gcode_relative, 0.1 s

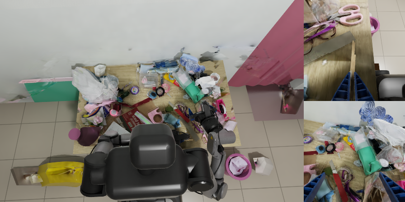R 347 -321 270, 80 19 -56, 27 -96 5, 101. L 185 -240 51, 2 -69 -72, -100 -3 0, 7. Camera -19 -33 1363, 36 -1 -93, -5 -100 -1

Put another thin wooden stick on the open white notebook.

T2 G91 G1 X1.5 Y0.0 Z2.2 A-0.1 B0.1 C0.2 S0.0
